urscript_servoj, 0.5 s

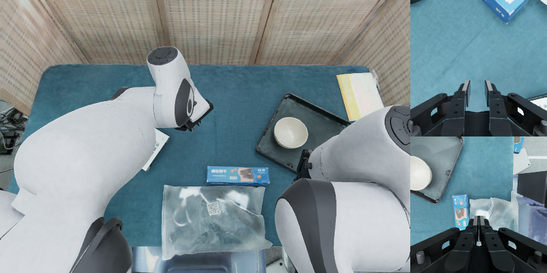R joints 1 -39 2 -154 2 117 48, 342 -230 310, 3 1 -100, -100 2 -3, 1. L joints -30 27 12 -113 -24 137 88, 573 28 109, -5 -18 -98, -72 69 -9, 22. Camera 226 -19 863, 37 1 -93, 4 -100 1
servoj([0.0103, -0.6825, 0.0395, -2.6921, 0.0385, 2.0382, 0.8337]) # right
rq_move(251) # right
servoj([-0.5294, 0.4679, 0.2166, -1.9665, -0.4237, 2.3960, 1.5428]) # left
rq_move(189) # left

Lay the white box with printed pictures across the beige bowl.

servoj([0.0617, -0.5385, 0.1065, -2.6966, 0.1528, 2.1979, 0.9779]) # right
rq_move(255) # right
servoj([-0.4172, 0.4007, 0.2246, -2.0442, -0.4980, 2.3294, 1.6450]) # left
rq_move(188) # left
